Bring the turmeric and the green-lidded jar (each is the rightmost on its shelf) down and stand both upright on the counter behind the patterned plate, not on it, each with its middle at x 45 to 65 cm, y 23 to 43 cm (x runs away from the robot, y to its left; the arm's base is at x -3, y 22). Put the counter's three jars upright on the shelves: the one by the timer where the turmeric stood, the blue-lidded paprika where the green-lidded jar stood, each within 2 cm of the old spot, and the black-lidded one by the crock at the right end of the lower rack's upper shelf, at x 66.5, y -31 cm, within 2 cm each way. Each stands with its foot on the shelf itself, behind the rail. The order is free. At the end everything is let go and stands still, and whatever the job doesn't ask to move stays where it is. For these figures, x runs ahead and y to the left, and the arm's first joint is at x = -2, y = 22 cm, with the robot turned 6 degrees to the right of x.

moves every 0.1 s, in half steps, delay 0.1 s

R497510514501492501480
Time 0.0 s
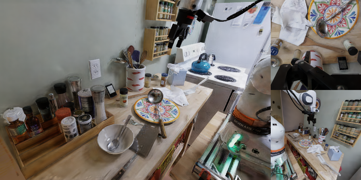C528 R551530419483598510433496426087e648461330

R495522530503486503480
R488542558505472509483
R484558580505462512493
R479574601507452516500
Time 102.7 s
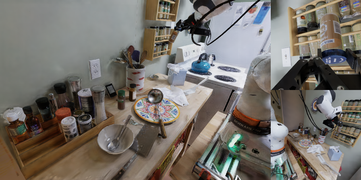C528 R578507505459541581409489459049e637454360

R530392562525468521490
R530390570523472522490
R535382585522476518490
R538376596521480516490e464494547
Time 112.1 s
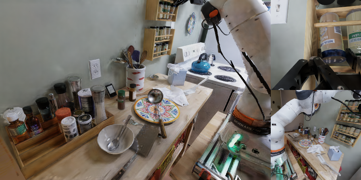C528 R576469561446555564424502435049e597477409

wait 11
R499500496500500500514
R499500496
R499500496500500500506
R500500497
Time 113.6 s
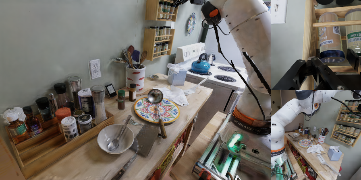C528 R575469560445554563425502434057e597477408

R517504492499502499494
R520506484
R534508463
R546506446
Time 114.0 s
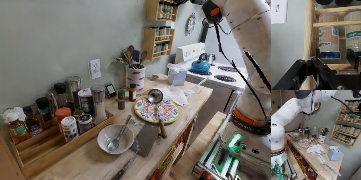C528 R578468558445554564425501434054e597474405

R559506428
R564506419
R558508421
R549508427
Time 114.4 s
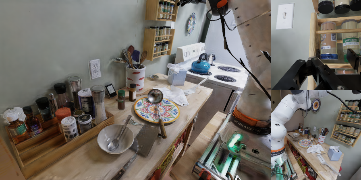C528 R587468550446555564424502435054e597469398

R535508443
R523506457e533462445
R512502475e525476463
R503496486
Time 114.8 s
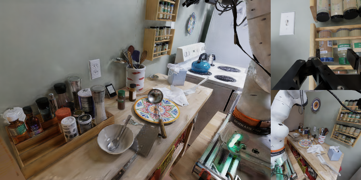C528 R593470542445555563425500434054e600463389

R499490496
R499488499
R499488501503502494500
R500486503503502494500
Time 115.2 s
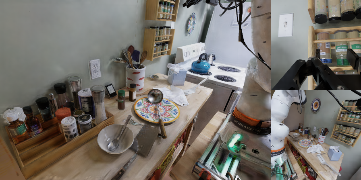C528 R594470540444554562425499433054e602461386

R499488501
R500488503
R500490503
R500492503
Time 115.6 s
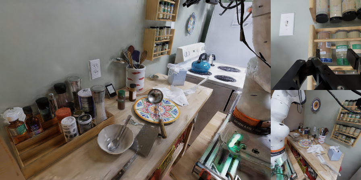C528 R593470540445555563425502434054e602461386

R500496503
hold
hold
hold
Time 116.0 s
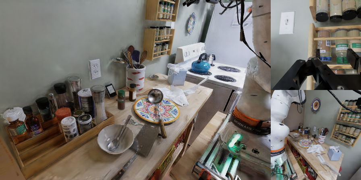C528 R593469540445555563425502434054e602461386

hold
hold
hold
hold
hold
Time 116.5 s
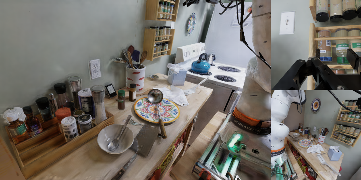C528 R593469540445554564425502434054e602461386

hold
hold
hold
hold
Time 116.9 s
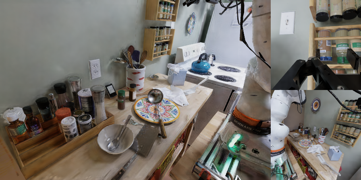C528 R593469540445554564425501434054e602461386

hold
hold
hold
hold
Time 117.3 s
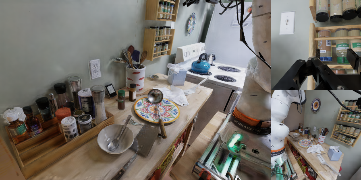C528 R593469540445554564425501434054e602461386

done
